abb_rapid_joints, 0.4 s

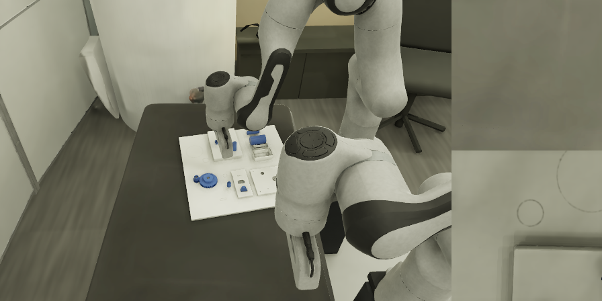R joints 0 16 -5 -146 -11 159 40, 445 -287 84, -4 -9 -100, 19 -98 8, 12. L joints -1 -37 -1 -160 1 119 44, 318 245 304, -6 3 -100, -1 -100 -3, 77. Camera 469 584 919, -3 -71 -71, -100 4 0
T_ROB_R: MoveAbsJ [0.1,16.0,-4.7,-145.7,-11.4,159.4,40.5], vmax, fine, tool0;
T_ROB_R: g_MoveTo 11.5;
T_ROB_L: MoveAbsJ [-0.7,-37.2,-0.8,-159.6,0.9,118.9,44.1], vmax, fine, tool0;
T_ROB_L: g_MoveTo 77.5;

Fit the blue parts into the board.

T_ROB_R: MoveAbsJ [8.5,12.3,-6.4,-152.2,-17.7,161.9,54.0], vmax, fine, tool0;
T_ROB_R: g_MoveTo 0.0;
